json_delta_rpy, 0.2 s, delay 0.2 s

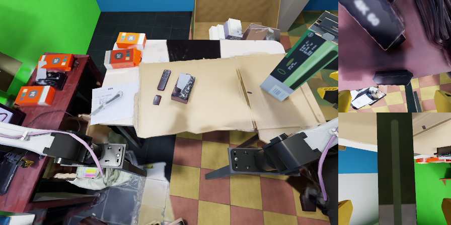R 304 -581 199, 61 62 -50, -71 71 1, 93. L 32 647 5, 0 -2 -100, 95 -32 0, 85. Camera -86 0 737, 42 5 -91, 4 -100 -4

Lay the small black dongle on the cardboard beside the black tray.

{"left": {"position": {"x": 0.1, "y": 1.0, "z": -6.4}, "grip": 0.92}}
